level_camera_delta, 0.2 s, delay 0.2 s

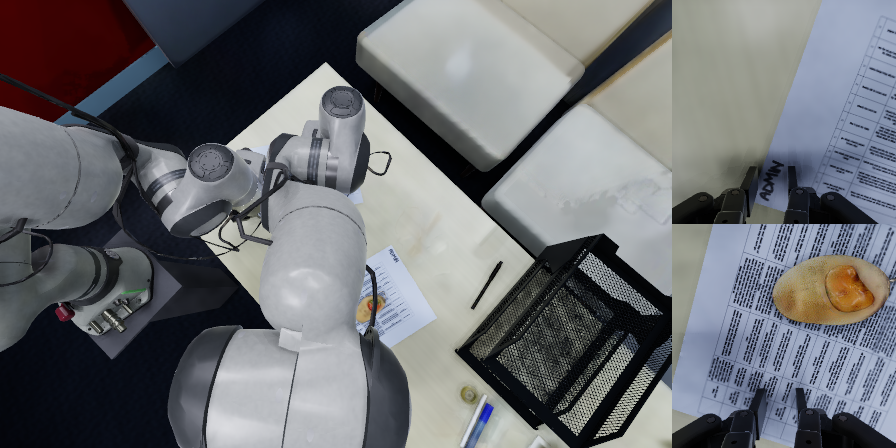R 15 837 305, 0 100 1, -52 -1 85, 28. L -194 838 196, 2 100 2, 85 -3 52, 29. Camera 852, 0 98 19, 100 0 0

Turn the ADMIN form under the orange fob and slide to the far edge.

R506478501500500500499 L502501500501500500499
